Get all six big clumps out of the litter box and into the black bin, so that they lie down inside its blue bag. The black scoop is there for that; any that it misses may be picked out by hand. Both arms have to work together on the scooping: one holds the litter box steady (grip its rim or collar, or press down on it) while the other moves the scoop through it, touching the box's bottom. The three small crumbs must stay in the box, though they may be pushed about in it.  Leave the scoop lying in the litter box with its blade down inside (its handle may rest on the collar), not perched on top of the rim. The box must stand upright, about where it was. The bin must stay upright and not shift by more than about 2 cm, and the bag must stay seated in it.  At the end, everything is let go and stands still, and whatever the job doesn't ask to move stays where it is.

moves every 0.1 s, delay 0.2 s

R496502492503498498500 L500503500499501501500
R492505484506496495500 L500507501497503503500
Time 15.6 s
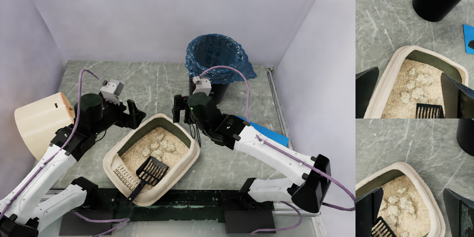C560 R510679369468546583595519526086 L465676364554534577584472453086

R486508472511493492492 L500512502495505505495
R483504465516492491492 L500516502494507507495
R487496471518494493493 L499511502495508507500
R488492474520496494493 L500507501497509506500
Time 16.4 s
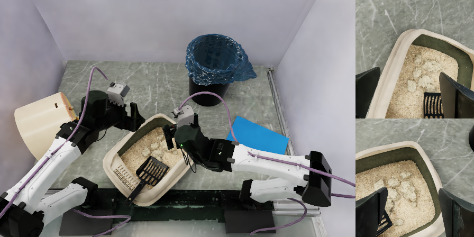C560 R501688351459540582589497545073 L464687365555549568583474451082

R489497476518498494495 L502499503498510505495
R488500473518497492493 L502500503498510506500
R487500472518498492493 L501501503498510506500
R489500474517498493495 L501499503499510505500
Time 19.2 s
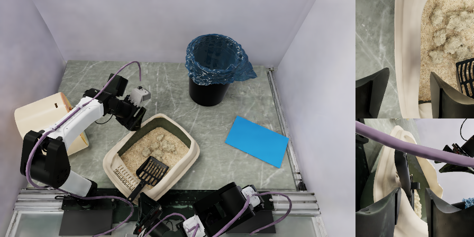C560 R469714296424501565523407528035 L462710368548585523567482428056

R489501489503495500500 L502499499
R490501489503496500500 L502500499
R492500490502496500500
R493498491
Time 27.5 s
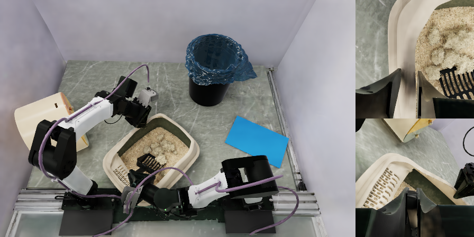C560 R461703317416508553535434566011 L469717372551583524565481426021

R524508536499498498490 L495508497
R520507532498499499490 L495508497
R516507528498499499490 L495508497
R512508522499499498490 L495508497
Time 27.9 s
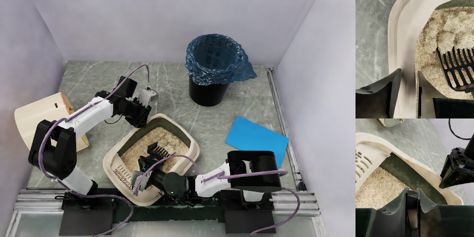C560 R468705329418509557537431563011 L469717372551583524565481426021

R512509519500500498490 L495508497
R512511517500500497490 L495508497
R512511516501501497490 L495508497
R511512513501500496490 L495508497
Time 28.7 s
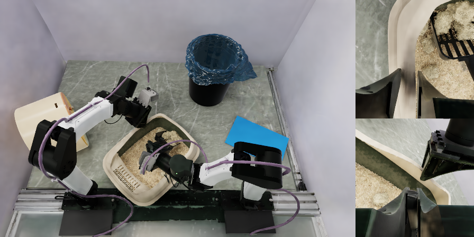C560 R474704345422508562542432561011 L469717372551583524565481426021

R495507488506499492490 L495508497
R489505480511499488490 L495508497
R485503476516500484490 L495508497
R486503482515500486490 L495508497
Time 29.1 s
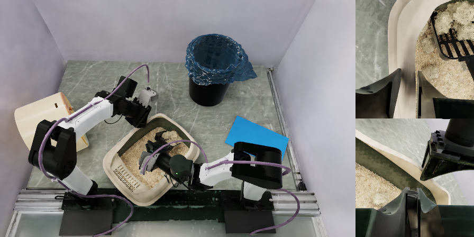C560 R474704344422508562541432560011 L469717372551583524565481427021

R487504485517502485490 L495508497
R490506488517503484490 L495508497
R489506487518503484490 L495508497
R489505487517502485490 L495508497
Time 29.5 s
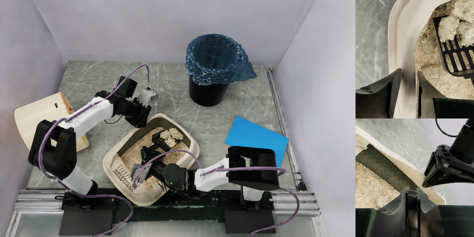C560 R469703338422508563533421552011 L469717372551583524565481427021

R492505491515503487490 L495508497
R493505493513503488490 L495508497
R494505493512503490490 L495508497
R494504493511503491490 L495508497
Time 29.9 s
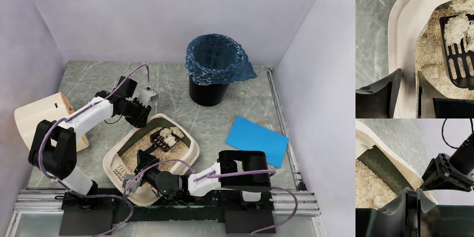C560 R466704334424508565525412540011 L469717372551583524565481427021

R493506492511502491490 L495508497
R492505492510502491490 L495508497
R494504493508501493490 L495508497
R496504494506500495490 L495508497
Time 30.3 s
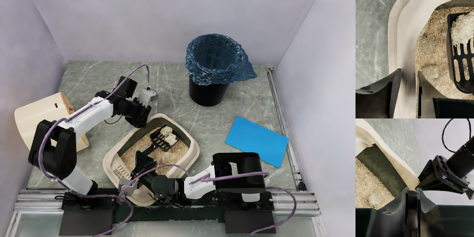C560 R464704333427508567520407532011 L469717372551583524565481427021

R498505495504500496490 L495508497
R497506495503499497490 L495508497
R497506495503499497490 L495508497
R497507495503499497490 L495508497
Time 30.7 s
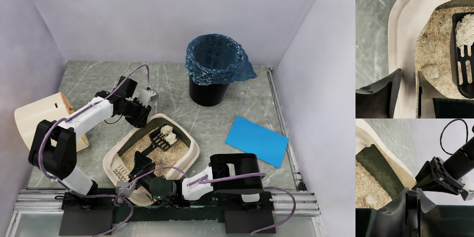C560 R464703333428507569518406528011 L469717372551583524565481427021

R497506495502499497490 L495508497
R498502497 L495508497
R499498499 L495508497
R499498500 L495508497
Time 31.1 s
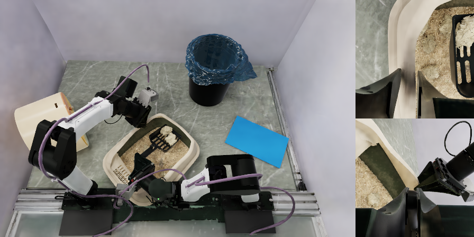C560 R463706332427508568515405527011 L469717372551583524565481427021

L495508497
L495508497
L495508497
L495508497
R498499498503501498490 L495508497
R496497496506501495490 L495508497
R491492493511503490490 L495508497
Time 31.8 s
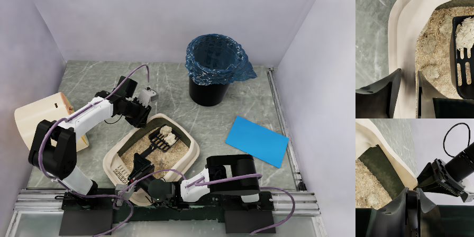C560 R463705332427507568515405526011 L469717372551583524565481427021

R488490492516505486490 L495508497
R488482495517507484490 L495508497
R490479500517508482490 L495508497
R499470512513508484490 L495508497
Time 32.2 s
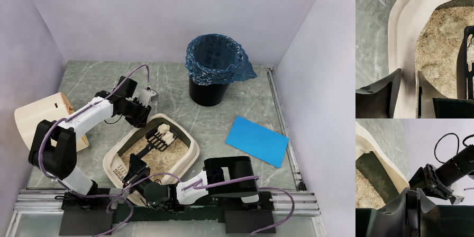C560 R459701329429504570511402517011 L469717372551583524565481427021

R505463522509508487490 L495508497
R516456534505508491490 L495508497
R524445545501508496490 L495508497
R529440554499507500490 L495508497
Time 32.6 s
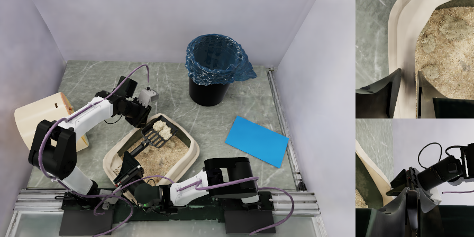C560 R456693330433503574500400505011 L469717372551583524565481427021

R529442554497505501490 L495508497
R526451552497503500490 L495508497
R523459550496501499490 L495508497
R520470545495499499490 L495508497
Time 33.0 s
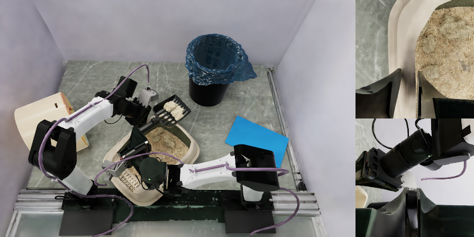C560 R466673346443501582504400504011 L469717372551583524565481427021

R517478540495498499490 L495508497
R515481536495497500490 L495508497
R509487524495496501490 L495508497
R510485524495497502490 L495508497
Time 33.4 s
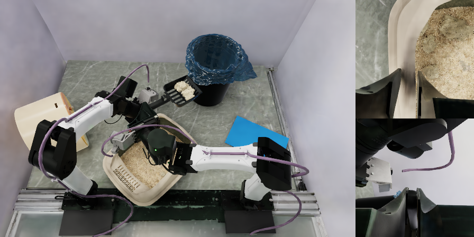C560 R474662362448502585506400506011 L469717372551583524565481427021

R512482526496497503490 L495508497
R516477533496498504490 L495508497
R515479527497498505490 L495508497
R517479528496499506490 L495508497
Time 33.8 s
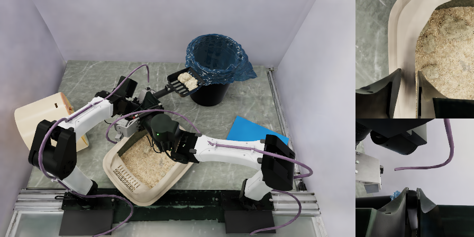C560 R476658370448505585505401509011 L469717372551583524565481427021

R516480527496498506490 L495508497
R517479532495498507490 L495508497
R514482526496498506490 L495508497
R516485528495499507490 L495508497
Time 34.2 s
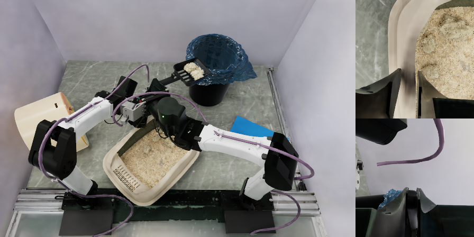C560 R482653380450505587509401511011 L469717372551583524565481427021

R515489528495499507490 L495508497
R516489534494499508490 L495508497
R513493528495499506490 L495508497
R513498531494500506490 L495508497
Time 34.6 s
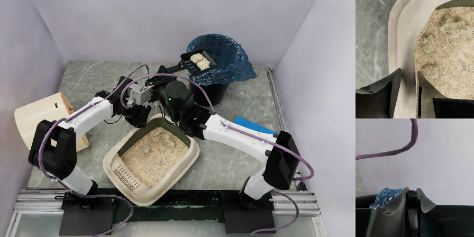C560 R488647390452504588516402513011 L469717372551583524565481427021

R512503532493499506490 L495508497
R513502538492499507490 L495508497
R511502531494499506490 L495508497
R515502532493500508490 L495508497
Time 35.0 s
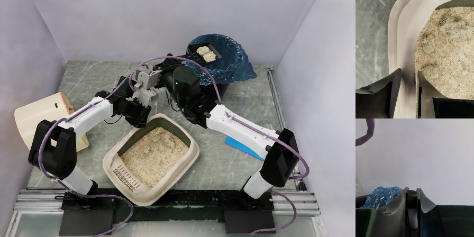C560 R494644400456503590523404515011 L469717372551583524565481427021

R514504532493500509490 L495508497
R516504537492501511490 L495508497
R513506530493501509490 L495508497
R517509531492502511490 L495508497
